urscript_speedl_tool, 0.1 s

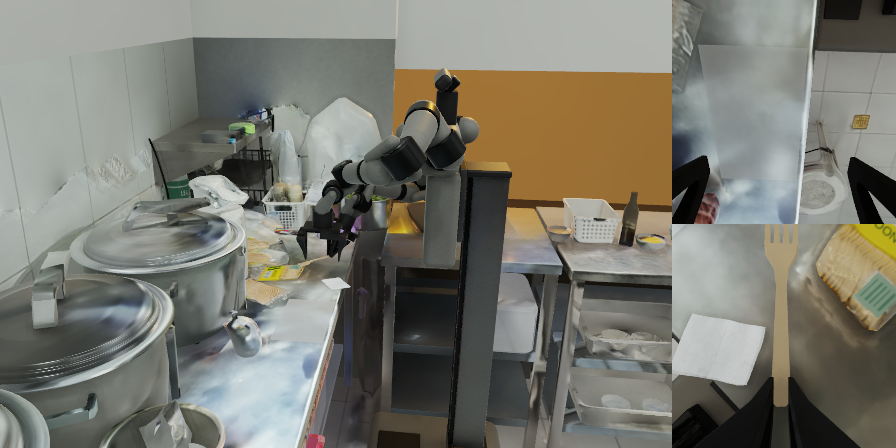R -16 757 1798, -41 85 -32, -61 1 80, 9. L -38 665 1560, -2 100 -2, 99 1 -12, 89. Camera 833, 0 34 94, 100 0 0

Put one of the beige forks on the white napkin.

speedl(in_tool([-0.042, -0.186, -0.020, 0.50, -0.03, -0.59]), a=5) # right
rq_move(239) # right
speedl(in_tool([0.000, 0.000, 0.000, 0.00, 0.00, 0.00]), a=5) # left
rq_move(2) # left
